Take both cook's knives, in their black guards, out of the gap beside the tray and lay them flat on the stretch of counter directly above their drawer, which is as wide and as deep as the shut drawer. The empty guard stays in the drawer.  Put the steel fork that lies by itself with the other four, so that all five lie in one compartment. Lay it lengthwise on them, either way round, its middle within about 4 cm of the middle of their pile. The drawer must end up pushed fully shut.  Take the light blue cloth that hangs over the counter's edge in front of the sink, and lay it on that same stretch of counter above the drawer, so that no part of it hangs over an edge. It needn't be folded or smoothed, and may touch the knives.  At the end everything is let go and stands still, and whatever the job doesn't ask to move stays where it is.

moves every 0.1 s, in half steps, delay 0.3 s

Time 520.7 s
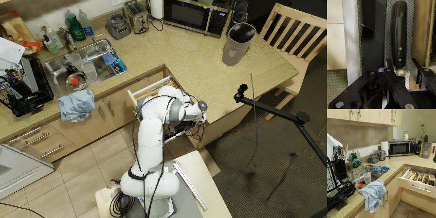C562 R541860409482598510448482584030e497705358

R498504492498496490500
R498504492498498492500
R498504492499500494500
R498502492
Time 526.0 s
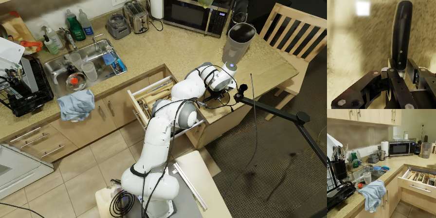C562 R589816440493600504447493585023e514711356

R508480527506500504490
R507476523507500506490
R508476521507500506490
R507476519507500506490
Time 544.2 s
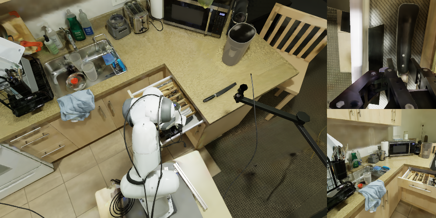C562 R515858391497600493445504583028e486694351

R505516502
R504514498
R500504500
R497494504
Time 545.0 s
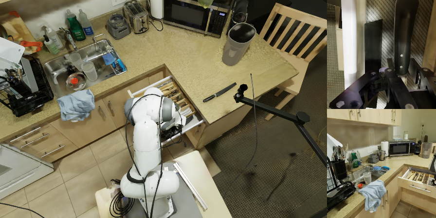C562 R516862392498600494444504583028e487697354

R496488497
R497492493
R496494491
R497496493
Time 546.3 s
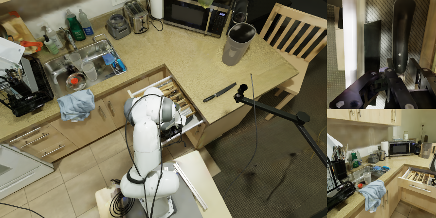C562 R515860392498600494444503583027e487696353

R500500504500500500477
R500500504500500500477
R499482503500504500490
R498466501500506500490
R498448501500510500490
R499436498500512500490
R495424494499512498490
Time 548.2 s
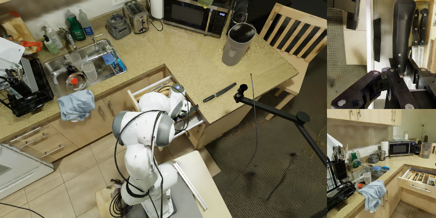C562 R521810395495600495449502586023e486668322

R689516605497498493490
R687520609495498494490
R686522611495498494490
R686522611496498495490
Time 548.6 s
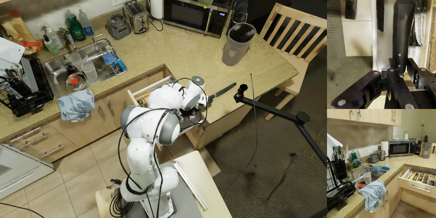C562 R547805405495600496450501587023e491673329

R686522611
R671530605
R660538599
R632552586
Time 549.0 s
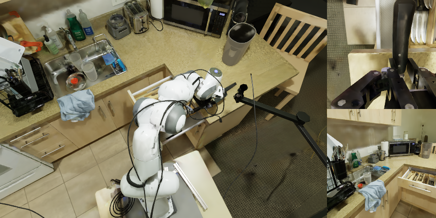C562 R569805416496600496451502587023e499684341

R609562577
R577564561
R559560550
R540548538
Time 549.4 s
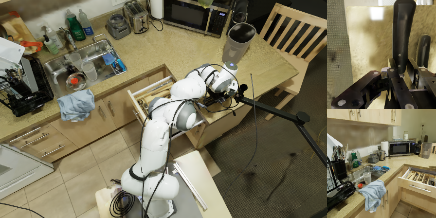C562 R590807426496600495451503587023e511699350

R531536532
R523524525
R518518518
R516514515
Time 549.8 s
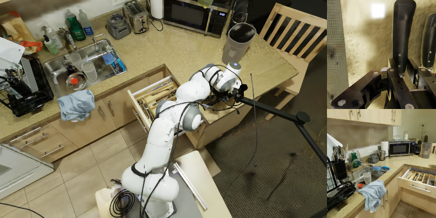C562 R597814431497600494449504586023e518711354

R514514511
R514514511
R513516509
R511514508
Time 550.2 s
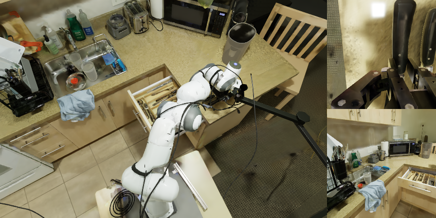C562 R598814432497600494449504586023e519713354

R508510507
R504504505
R502500504
hold
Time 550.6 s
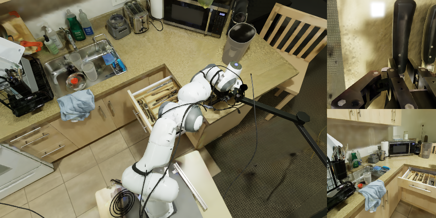C562 R599816433497600494449503586023e521715354

R497496499
R498498496
R498498496
R498498496
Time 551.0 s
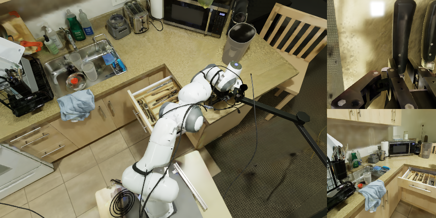C562 R599817434497600495450503586023e521716355

R498498496
R498498496
R498498496
R498498496
R498498496
R498498496
R498498496
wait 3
R496510497
R497522499
R497528499
R501532502
R506530504
R511528508
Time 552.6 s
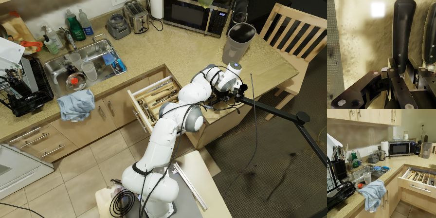C562 R599818433496600494450504586023e521716355

R513526509
R514524511
R514520511
R514518511
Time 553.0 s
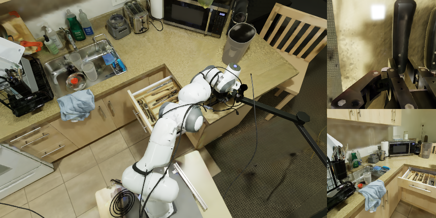C562 R598820432495600493450504586023e521717355

R513516509503500496514
R513516509503500496513
R513516509503500496513
R513514509503500496506
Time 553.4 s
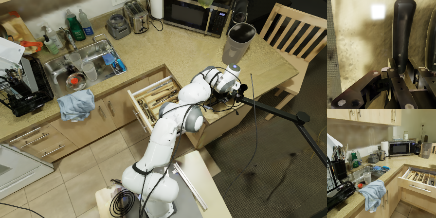C562 R598821433496600493450504586023e521717355

R510512506
R507508506
R504504505
R503500505
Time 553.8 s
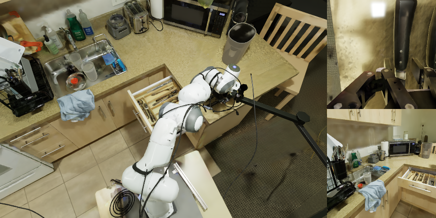C562 R599822433497600494450504586036e521718355

R500498504
hold
hold
hold
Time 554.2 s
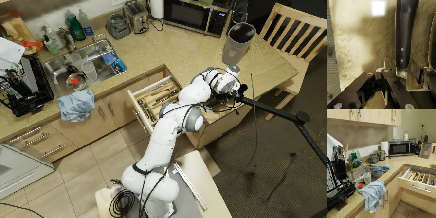C562 R600823434498600494450504586036e522719355

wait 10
R498478496
R496458497
R491428500
R484402499
R452408512502500499483
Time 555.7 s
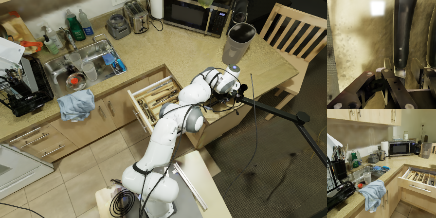C562 R599823434497600494450504586036e522718355

R423424519503500496483
R381458530504502494486
R352484539505502491495
R339498543506504490500
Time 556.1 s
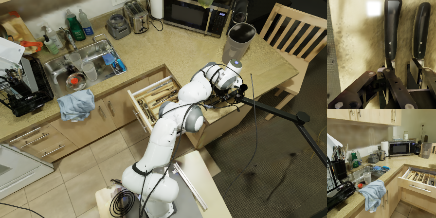C562 R597812437496600497450500587028e520713354

R334504543506504490500
R338502541509504491500
R343498541512506492500
R344498541512506492500
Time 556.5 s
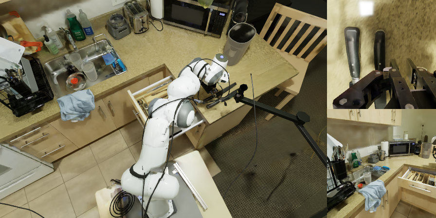C562 R576809447498600501451498587018e508706355

R345496542513506494500
R348506543513504494500
R350514547514504493500
R362544545510504493500
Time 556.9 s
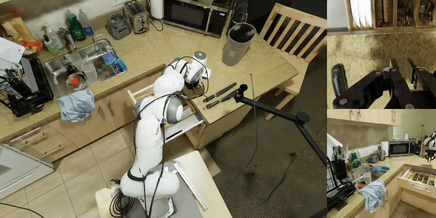C562 R547811459501600507453495588018e494702356

R374570547508504494500
R403596544506502493500
R430612544504502494500
R454606542504500494500
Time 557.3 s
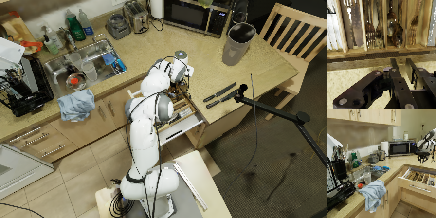C562 R526814466502599512454491588018e485702357

R470592543505500496500
R479566539505500496500
R484546536
R490528529
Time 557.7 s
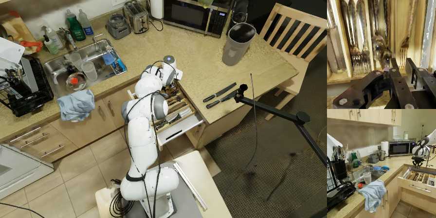C562 R512832470504599511454492589018e480712361

R492518526
R496508520
R499504516
R500500513
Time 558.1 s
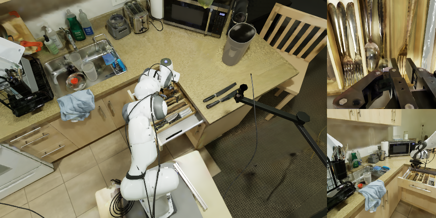C562 R509838473504599511454492589018e480719363

R502500513
R501500511
R502502510
R502502508
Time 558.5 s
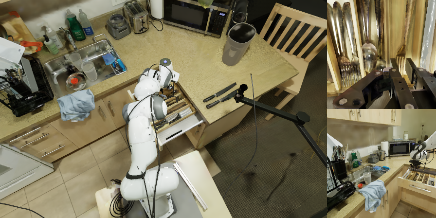C562 R509838474505599512454491589018e480720363

R501502506
hold
hold
hold
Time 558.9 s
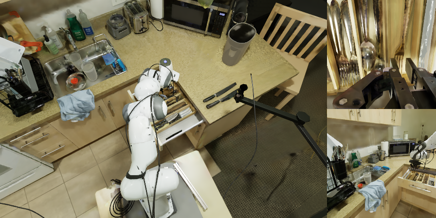C562 R509838475505599513454491588018e480720363

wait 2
R486516504
R475532508501500502500
R461548512502500504500
R457560516504500503500
R465556514
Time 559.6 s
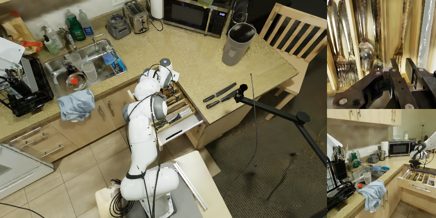C562 R508840475504599514454490588018e480722364

R476550514
R487542510
R494536510
R497534508
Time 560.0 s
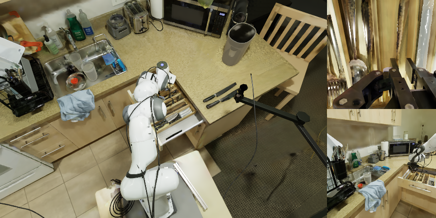C562 R502847476503599515455488588018e479727365

R499534507
R499532507
R501532506
R499526507
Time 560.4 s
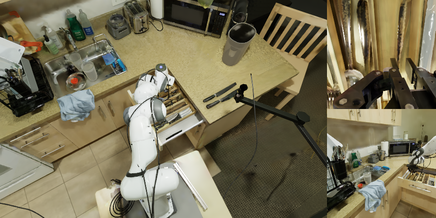C562 R501853477503599515455488588018e479732365

R499522507
R499514507
R500506504
R500502504
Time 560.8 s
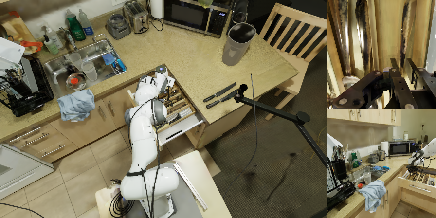C562 R501858477503599515455488588018e480736366

hold
hold
R498500501501498502482
R497500499501498502482
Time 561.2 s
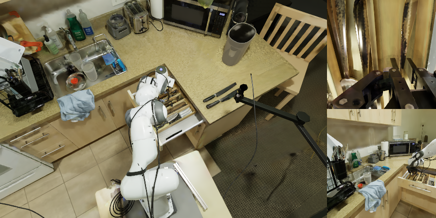C562 R501859478503599515455488588018e480738366

R500500500500498500485
R499500498500498500493
R499484498500498500493
R498468496500498500493
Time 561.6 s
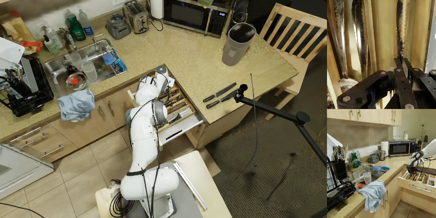C562 R501859478503599515455487588007e480738366

R496452495
R494438492
R491424480
R488414466
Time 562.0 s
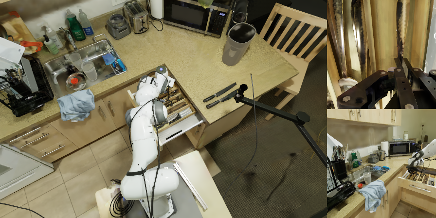C562 R501858479503599516455487588007e480737366

R490410447495498498493
R492408433493498499493
R513428410495496498493
R530446395495494498493
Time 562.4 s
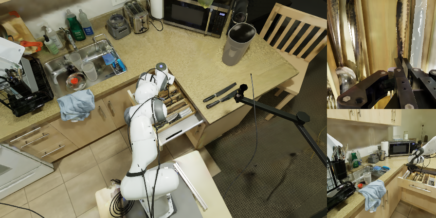C562 R500848480502598518455485588007e479729365

R544468382495494498493
R547478376495494498493
R545484377496494500493
R544486377496494500493
